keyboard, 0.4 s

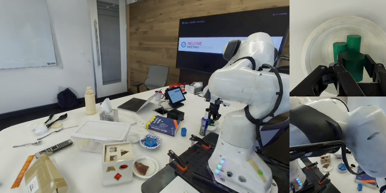R 570 592 1069, -1 100 0, 40 0 -92, 40. Camera 659, 1 34 94, 100 -3 0

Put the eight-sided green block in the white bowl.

> z12
